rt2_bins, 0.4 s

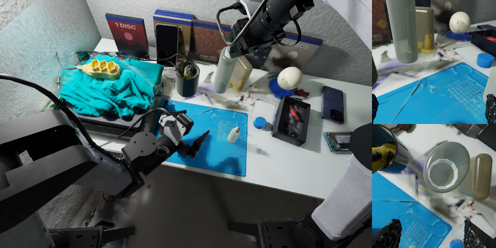R 434 -168 223, 35 16 -92, 37 -93 -2, 56. L 296 -44 83, 67 -73 -12, -74 -67 0, 93. Camera 48 -1 549, 47 -3 -88, -4 -100 2

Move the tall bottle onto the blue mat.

0 132 128 128 127 127 137 104 128 128 128 128 128 128 0
